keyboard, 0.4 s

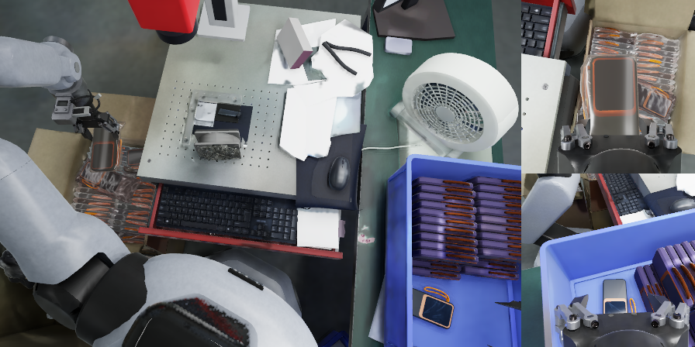R 482 747 -100, -53 82 21, 37 0 93, 86. L -448 890 372, -6 99 -15, -100 -6 -4, 68. Camera 937, 0 96 29, 100 0 0

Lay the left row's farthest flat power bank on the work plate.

L> d51 r30 s18 q33 x41
